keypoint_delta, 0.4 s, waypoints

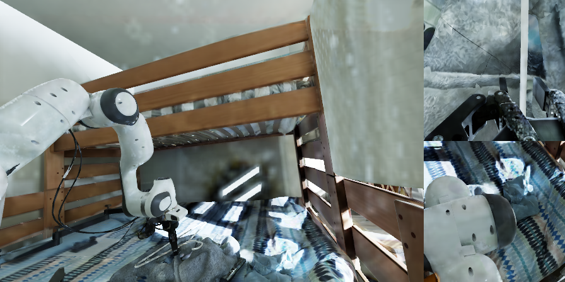R -207 399 841, 5 98 20, -31 -18 94, 36. Camera 503, 1 -11 99, 100 9 0

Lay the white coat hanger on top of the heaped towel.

R501497499516509454484489551
